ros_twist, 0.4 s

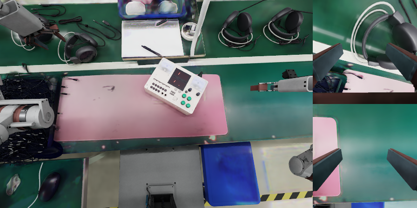R 393 -410 117, 27 1 -96, 1 -100 0, 78. L 623 481 95, 14 -7 -99, 38 -92 12, 78. Camera 228 49 606, 21 -3 -98, -2 -100 3

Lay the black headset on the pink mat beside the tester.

right_twist: {linear: {x: 0.000, y: 0.000, z: 0.000}, angular: {x: 0.00, y: 0.00, z: 0.00}}
right_gripper: {position: 0.078}
left_twist: {linear: {x: 0.000, y: -0.004, z: -0.020}, angular: {x: -0.06, y: 0.14, z: -0.01}}
left_gripper: {position: 0.054}
